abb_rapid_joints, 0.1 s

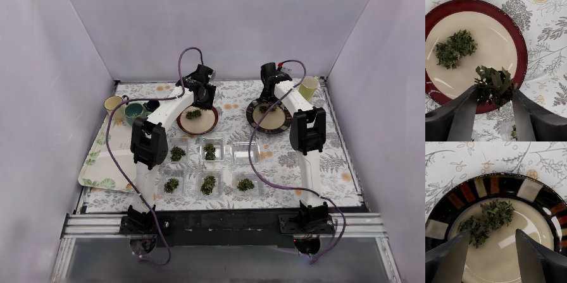R joints 12 137 122 -45 25 35, 558 -239 80, 54 -32 -78, -50 -87 1, 50. L joints -27 125 116 -47 -6 -9, 481 81 138, 54 -15 -82, -27 -96 0, 36. Camera -183 28 944, 51 2 -86, 0 -100 -2
T_ROB_R: MoveAbsJ [12.4,136.8,121.9,-44.6,24.8,35.3], vmax, fine, tool0;
T_ROB_R: g_MoveTo 49.8;
T_ROB_L: MoveAbsJ [-26.5,125.0,115.9,-46.7,-6.1,-8.9], vmax, fine, tool0;
T_ROB_L: g_MoveTo 36.0;

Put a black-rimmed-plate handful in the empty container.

T_ROB_R: MoveAbsJ [11.5,136.8,122.4,-44.9,25.4,35.6], vmax, fine, tool0;
T_ROB_R: g_MoveTo 50.5;
T_ROB_L: MoveAbsJ [-26.5,126.0,116.0,-46.6,-6.1,-8.8], vmax, fine, tool0;
T_ROB_L: g_MoveTo 32.2;
